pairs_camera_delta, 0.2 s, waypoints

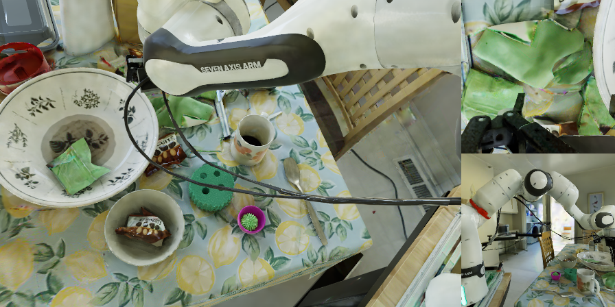R -151 -154 764, -22 32 92, -94 17 -28, 83. Camera 720, 17 -45 -88

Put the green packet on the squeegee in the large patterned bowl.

position x=+30 y=-16 z=+14 rotation rx=-1.1 ry=+3.1 rz=+6.0 grip=+1
